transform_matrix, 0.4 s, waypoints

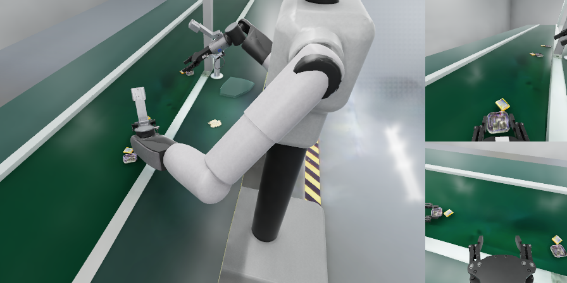R 468 -327 140, 80 20 -57, 25 -97 1, 70. L 549 -26 26, 52 -74 -43, -83 -56 -3, 50. Camera 65 684 663, 20 -71 -67, -96 -27 0
right matrix: 0.549 0.250 0.797 0.468 0.148 -0.968 0.202 -0.327 0.822 0.007 -0.569 0.140; gripper: 0.070
left matrix: 0.213 -0.828 0.518 0.549 -0.371 -0.559 -0.741 -0.026 0.904 -0.034 -0.426 0.026; gripper: 0.050

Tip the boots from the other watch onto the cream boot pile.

left matrix: 0.241 -0.815 0.527 0.567 -0.353 -0.580 -0.735 -0.022 0.904 -0.009 -0.427 -0.003; gripper: 0.040
